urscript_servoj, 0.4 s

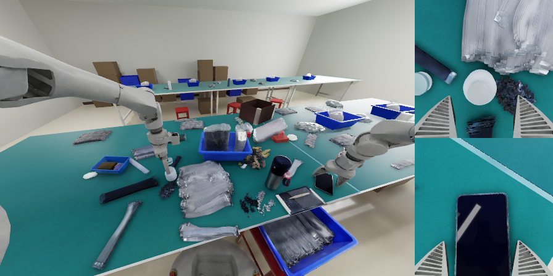R joints 54 -65 -148 -50 145 -45 -15, 495 -657 23, 19 -15 -97, -64 -77 -1, 98. L joints -71 43 139 -99 -65 52 -38, 509 274 116, 0 1 -100, -92 -39 -1, 91. Base. Camera 52 26 628, 82 2 -57, 2 -100 -1
servoj([0.9380, -1.1296, -2.5799, -0.8773, 2.5259, -0.7906, -0.2665]) # right
rq_move(47) # right
servoj([-1.2342, 0.7445, 2.4335, -1.7207, -1.1314, 0.9099, -0.6705]) # left
rq_move(63) # left
set_base([0.000, 0.000, 0.0000])

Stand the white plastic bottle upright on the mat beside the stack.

servoj([1.0986, -1.1850, -2.5923, -0.9414, 2.5113, -0.8653, -0.3690]) # right
rq_move(42) # right
servoj([-1.1200, 0.7121, 2.4197, -1.6395, -1.1252, 0.8598, -0.6294]) # left
rq_move(60) # left
